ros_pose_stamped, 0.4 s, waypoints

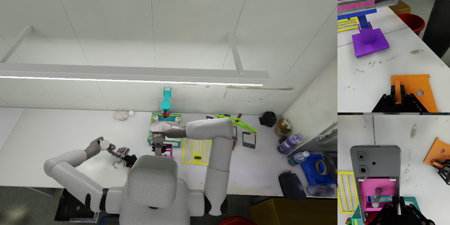R 313 10 158, 0 0 -100, 1 100 0, 6. L 275 157 21, -33 -80 -50, -92 38 0, 10. Camera -126 -46 1235, 57 1 -82, 3 -100 1
right_pose: {position: {x: 0.3129, y: 0.0103, z: 0.1582}, orientation: {x: 0.004, y: 1.000, z: -0.001, w: 0.000}}
right_gripper: {position: 0.0064}
left_pose: {position: {x: 0.2750, y: 0.1565, z: 0.0211}, orientation: {x: 0.480, y: -0.721, z: 0.278, w: 0.415}}
left_gripper: {position: 0.0099}

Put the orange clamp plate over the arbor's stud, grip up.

right_pose: {position: {x: 0.3118, y: 0.0088, z: 0.1560}, orientation: {x: 0.000, y: 1.000, z: 0.002, w: 0.003}}
right_gripper: {position: 0.0000}
left_pose: {position: {x: 0.2750, y: 0.1565, z: 0.0511}, orientation: {x: 0.482, y: -0.720, z: 0.276, w: 0.417}}
left_gripper: {position: 0.0000}
